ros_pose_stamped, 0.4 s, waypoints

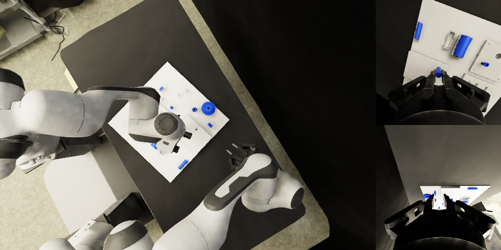R 676 -209 129, -17 57 -81, -96 -27 1, 25. L 529 -31 68, 5 -8 -100, -58 81 -9, 15. Camera 546 -74 1176, 3 4 -100, 85 -52 0
right_pose: {position: {x: 0.6759, y: -0.2094, z: 0.1293}, orientation: {x: -0.758, y: 0.574, z: 0.250, w: 0.184}}
right_gripper: {position: 0.0252}
left_pose: {position: {x: 0.5288, y: -0.0308, z: 0.0676}, orientation: {x: -0.303, y: 0.952, z: -0.046, w: 0.011}}
left_gripper: {position: 0.0152}

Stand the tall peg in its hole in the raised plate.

right_pose: {position: {x: 0.6765, y: -0.2101, z: 0.1294}, orientation: {x: -0.757, y: 0.575, z: 0.250, w: 0.184}}
left_pose: {position: {x: 0.5294, y: -0.0336, z: 0.0636}, orientation: {x: -0.303, y: 0.953, z: -0.021, w: 0.004}}
left_gripper: {position: 0.0003}
